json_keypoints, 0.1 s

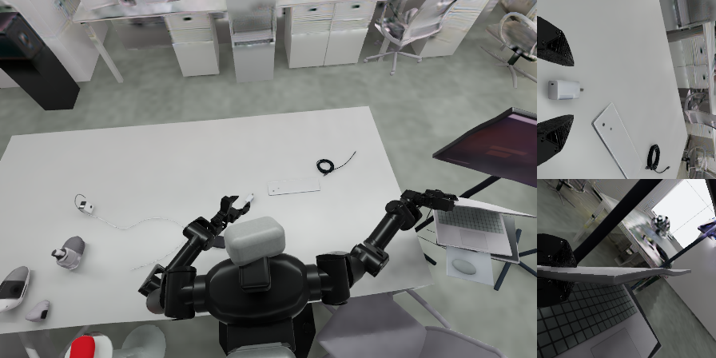R 315 -913 265, -1 -94 -35, -78 22 -58, 4. L 493 61 108, 71 -49 -50, -57 -82 0, 62. Camera -107 -37 1415, 48 -3 -88, -9 -100 -2
{"right": {"points": [316.3, -800.2, 306.1, 324.8, -915.4, 271.6, 305.8, -910.1, 257.5]}, "left": {"points": [407.1, 120.0, 167.9, 469.3, 27.3, 108.0, 515.9, 94.1, 108.3]}}

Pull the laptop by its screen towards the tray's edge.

{"right": {"points": [329.5, -803.7, 314.6, 333.7, -918.0, 276.9, 317.3, -913.4, 266.4]}, "left": {"points": [407.1, 119.8, 168.1, 469.0, 26.8, 108.0, 516.1, 94.4, 108.4]}}
